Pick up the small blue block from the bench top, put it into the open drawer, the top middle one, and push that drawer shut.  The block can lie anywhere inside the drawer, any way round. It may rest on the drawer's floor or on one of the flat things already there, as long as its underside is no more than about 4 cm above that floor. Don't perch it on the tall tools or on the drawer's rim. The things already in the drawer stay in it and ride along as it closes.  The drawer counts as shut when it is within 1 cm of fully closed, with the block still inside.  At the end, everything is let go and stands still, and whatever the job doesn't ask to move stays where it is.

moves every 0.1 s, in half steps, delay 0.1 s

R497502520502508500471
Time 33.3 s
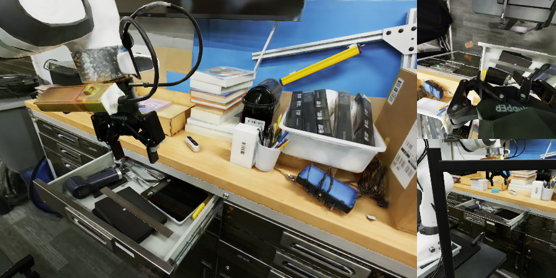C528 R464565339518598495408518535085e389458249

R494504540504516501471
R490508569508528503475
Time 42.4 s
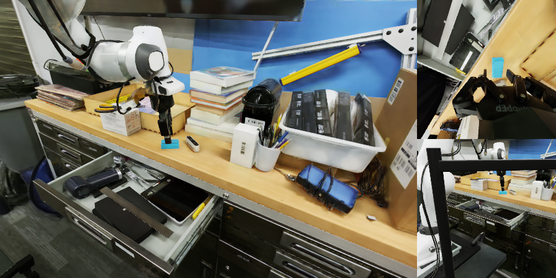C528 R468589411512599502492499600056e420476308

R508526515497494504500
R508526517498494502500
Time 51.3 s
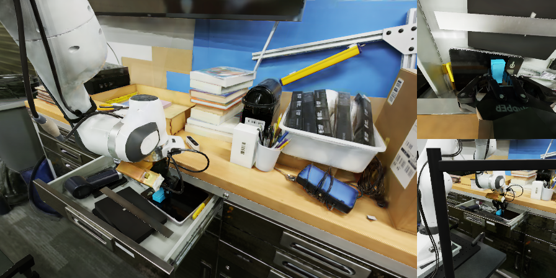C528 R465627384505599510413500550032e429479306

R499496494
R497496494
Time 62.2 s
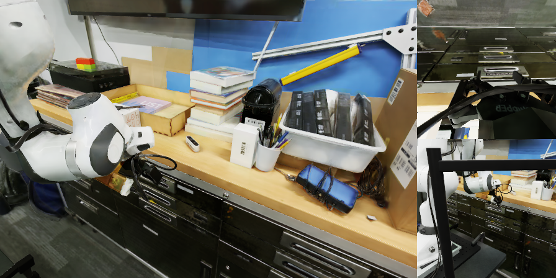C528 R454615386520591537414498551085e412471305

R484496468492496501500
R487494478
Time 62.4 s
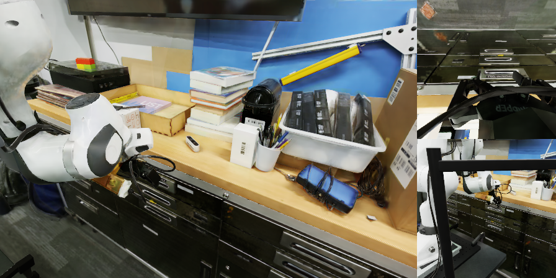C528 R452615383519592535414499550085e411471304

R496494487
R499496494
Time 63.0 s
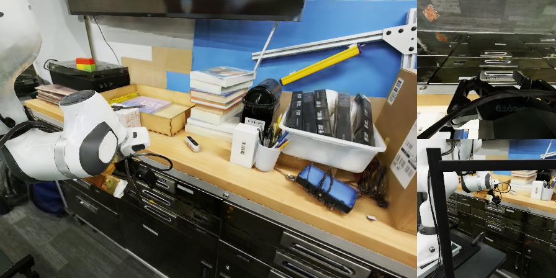C528 R451614381519592534413500549085e411469301

R503504505
R503504505
R503504505
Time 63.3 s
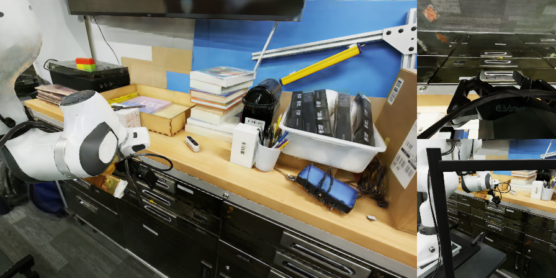C528 R451614381519592534413500549085e411469301

R503504506
R503502506
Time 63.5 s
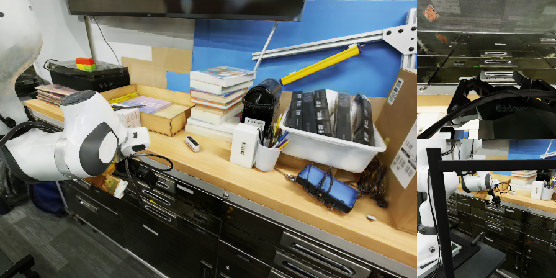C528 R451614381519592534413500549085e411469301

R503502506
R503502506
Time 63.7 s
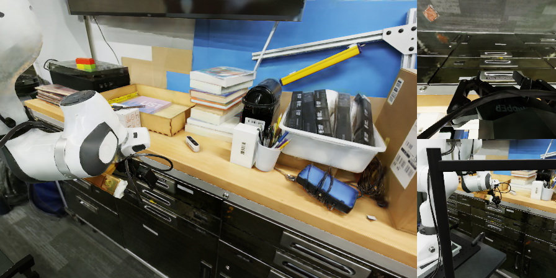C528 R451614381519592534413500549085e411469301

R503504505
R502504502
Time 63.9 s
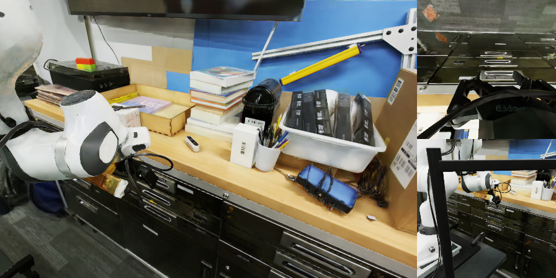C528 R452614381519592534413500549085e411469301

R502504502
hold
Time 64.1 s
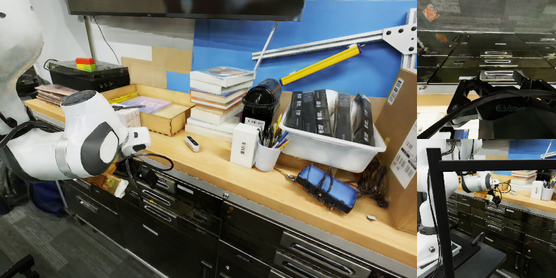C528 R452614381519592534413500549085e411469302

hold
hold
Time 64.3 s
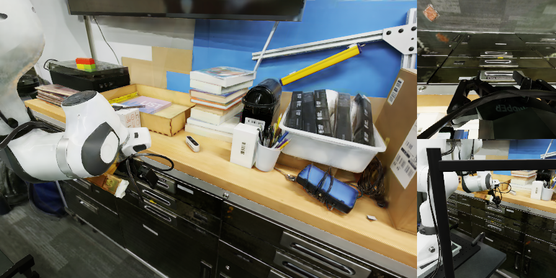C528 R452614382519592534413500549085e411470302

hold
hold
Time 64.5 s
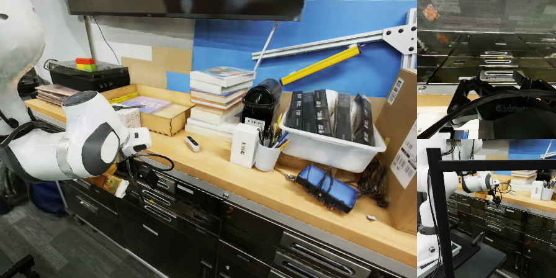C528 R452614382519592534413500549085e411470302

hold
hold
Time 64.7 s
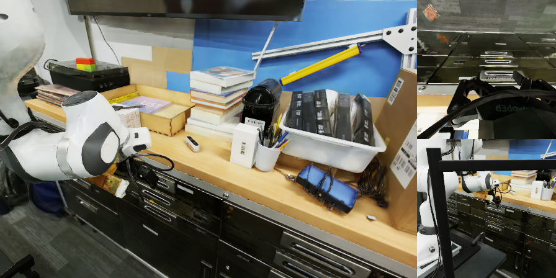C528 R452614382519592534413500549085e411470302

hold
hold
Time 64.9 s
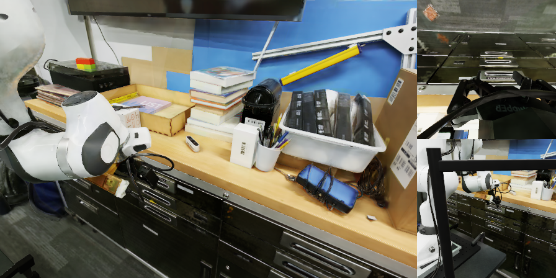C528 R452614382519592534413500549085e411470302

hold
hold
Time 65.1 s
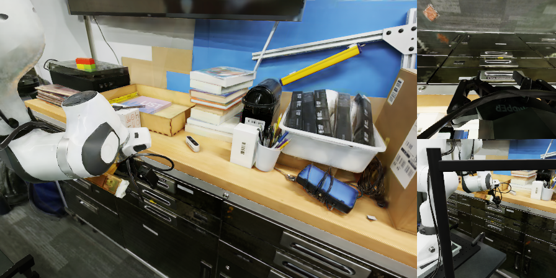C528 R452614382519592534413500549085e411470302

hold
hold
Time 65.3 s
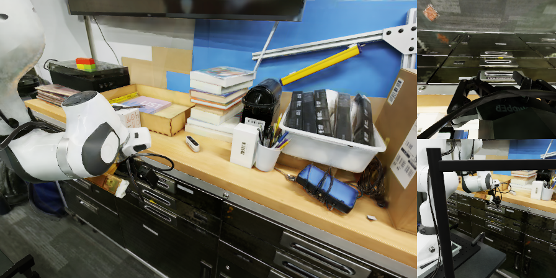C528 R452614382519592534413500549085e411470302

hold
hold
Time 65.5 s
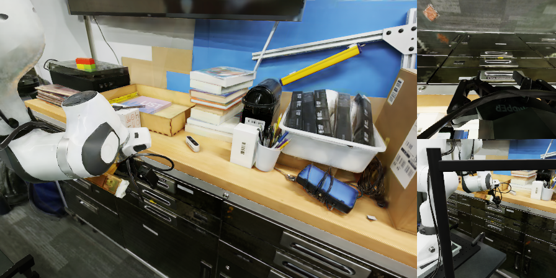C528 R452614382519592534413500549085e411470302

done
